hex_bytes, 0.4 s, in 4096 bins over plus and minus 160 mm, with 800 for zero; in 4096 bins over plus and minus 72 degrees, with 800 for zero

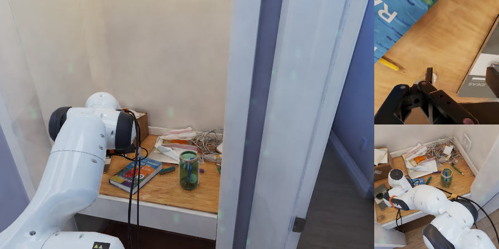R -379 698 1075, -17 91 37, -95 -6 -30, 71. Camera 761, 0 43 90, 100 0 0

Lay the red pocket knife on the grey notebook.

92A44073194083EADF7FF
